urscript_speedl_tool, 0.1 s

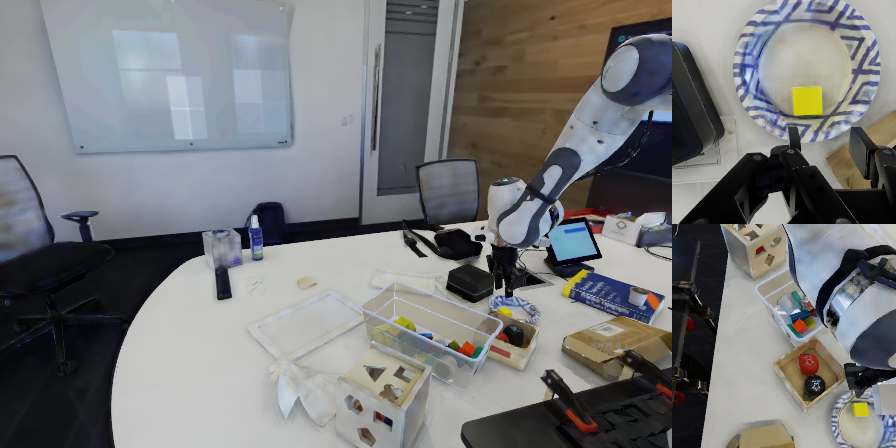R 514 549 934, 20 98 6, 22 2 -98, 43. Camera 662, 1 35 94, 100 -1 0

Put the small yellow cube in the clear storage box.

speedl(in_tool([0.020, -0.007, 0.023, 0.04, 0.08, -0.10]), a=5)
rq_move(131)
